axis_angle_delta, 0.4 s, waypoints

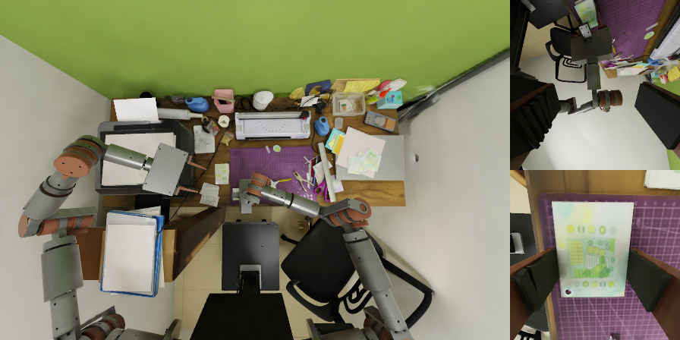R 421 26 33, 1 19 -98, 100 2 2, 61. L 486 160 316, -27 -77 -57, 94 -33 0, 72. Camera 462 -37 897, 9 0 -100, 0 -100 0

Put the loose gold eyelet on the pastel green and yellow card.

right position: 0.1 0.0 0.0; gripper: 7.1
left position: 0.0 0.0 0.0; rotation: 0.17 -0.96 0.24 0.1; gripper: 7.2
